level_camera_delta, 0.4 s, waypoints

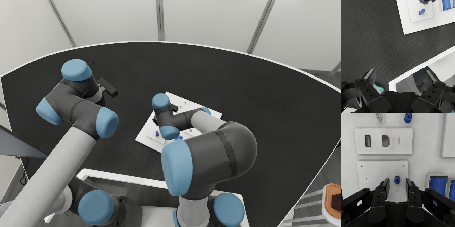R -45 992 499, 3 100 4, 89 -1 -45, 30. L -286 724 417, 0 100 0, 74 0 -68, 85. Camera 1051, -1 86 52, 100 2 0

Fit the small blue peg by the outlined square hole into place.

R578504606496500503501 L500500500
